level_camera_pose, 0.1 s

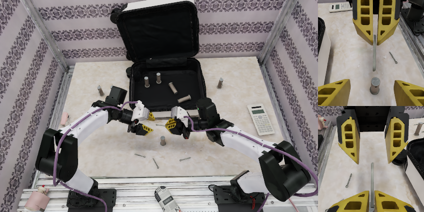R 3 804 413, -93 36 13, 15 1 99, 3. L -66 811 424, 88 46 -12, -13 -1 -99, 44. Camera 977, -4 84 54, 100 4 0
R501701353407536513515501599003 L483703356588546488487499401044

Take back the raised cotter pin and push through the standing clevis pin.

R501701353407536513515501599000 L487700355590542486485500401045
